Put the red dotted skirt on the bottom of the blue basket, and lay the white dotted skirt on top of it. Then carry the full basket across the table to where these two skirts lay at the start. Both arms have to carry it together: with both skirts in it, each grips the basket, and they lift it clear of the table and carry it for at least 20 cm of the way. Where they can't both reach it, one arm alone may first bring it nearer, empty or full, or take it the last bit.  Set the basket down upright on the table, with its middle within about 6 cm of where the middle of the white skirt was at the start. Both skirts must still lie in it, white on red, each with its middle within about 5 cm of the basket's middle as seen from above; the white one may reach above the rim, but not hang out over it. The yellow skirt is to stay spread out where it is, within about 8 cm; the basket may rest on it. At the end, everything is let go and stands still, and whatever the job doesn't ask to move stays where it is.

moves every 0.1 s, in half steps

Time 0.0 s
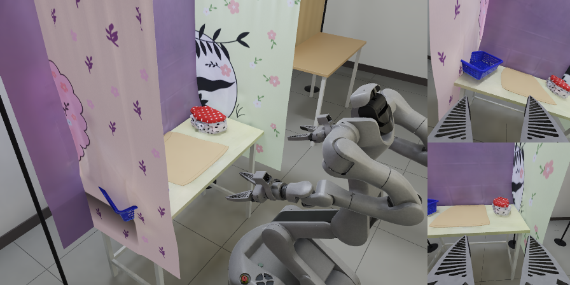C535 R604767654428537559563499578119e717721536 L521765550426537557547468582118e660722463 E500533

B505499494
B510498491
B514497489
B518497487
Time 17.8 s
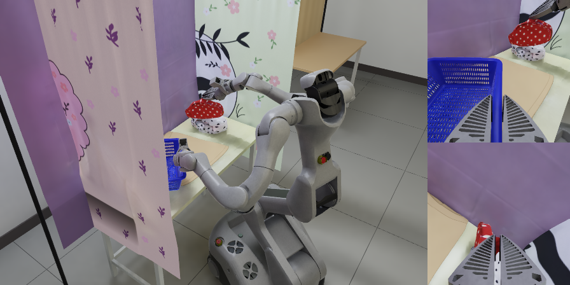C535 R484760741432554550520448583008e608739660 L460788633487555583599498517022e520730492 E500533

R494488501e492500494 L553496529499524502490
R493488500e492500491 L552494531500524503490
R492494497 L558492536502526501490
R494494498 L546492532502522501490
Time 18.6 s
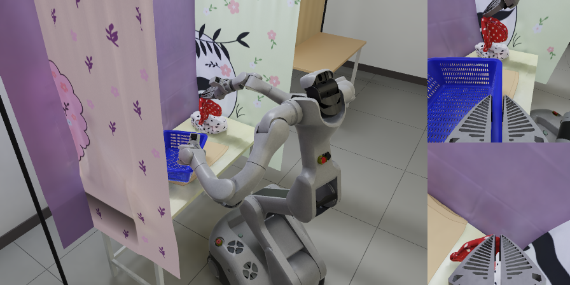C535 R483759741432553550520447582008e607739660 L486789644519555581598497480022e508726499 E500533

L551490538500530503490
L533486532502522504490
L530484537504522505490
L545492540503528502490
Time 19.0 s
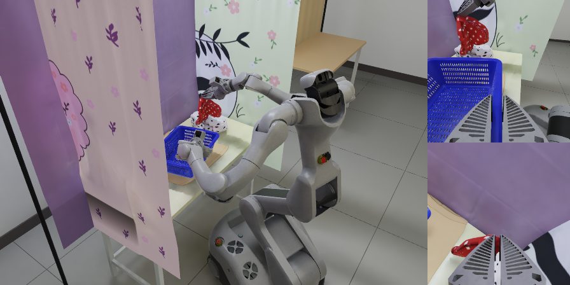C535 R483759741432553550520447582008e607739660 L497790650534555576592496462022e502725507 E500533

L529484534503522502490
L511496528504514505490
L513514522502512504490
L513516520503510502490
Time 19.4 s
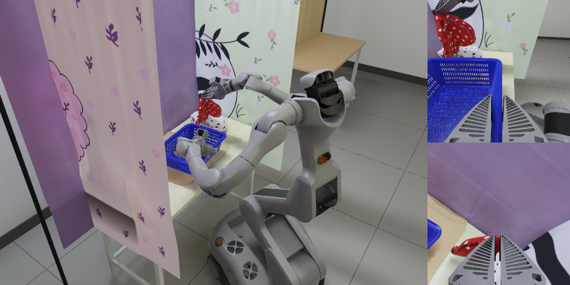C535 R483759741432553550520447582008e607739659 L502792654541556572588497452022e498725513 E500533

Re493502490 L505506516503508502490
Re493504490 L502506511
R498504493 L498508509
L501510506
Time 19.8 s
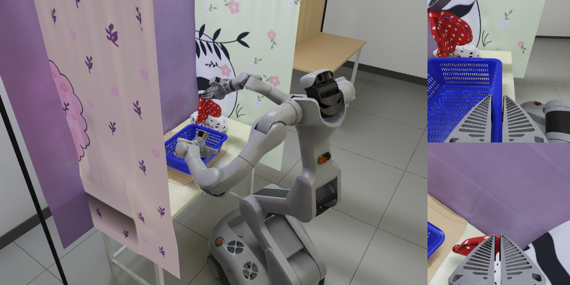C535 R483759741432553550520447582008e607739658 L502795655543556571586498450022e497727516 E500533

L501508506
L499506504
L499506504
L499508504
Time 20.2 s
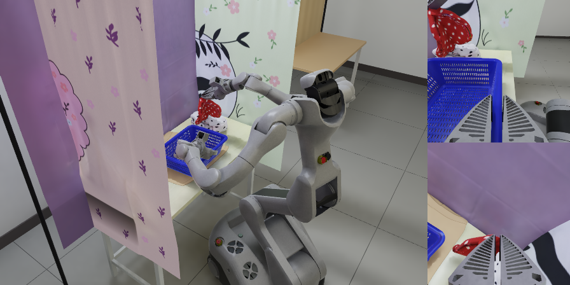C535 R483759741432553550520447582008e607739658 L502797655543555572586498450022e497728517 E500533

L500508503
L500506503
hold
hold
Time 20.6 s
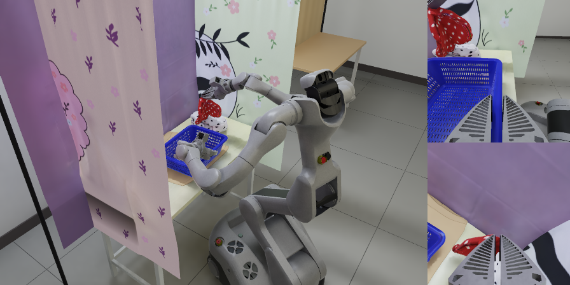C535 R483759741432553550520447582008e607740658 L502798656543555572586499450022e497728517 E500533

hold
hold
R513490475500490500492 L503502500500500500524
R525478449500478500492 L501500498500500500524
R532482449501476498492 L500500500500500500522
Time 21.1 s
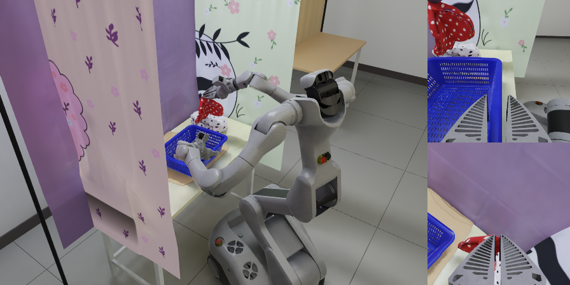C535 R485755735427553544512447584008e613741661 L502798656543555572586499450041e497728517 E500533

R534484448501474498492 L500500500500500500505
R533482442500472500492
R532482449500476500492
R522488447498478499492 L491472488
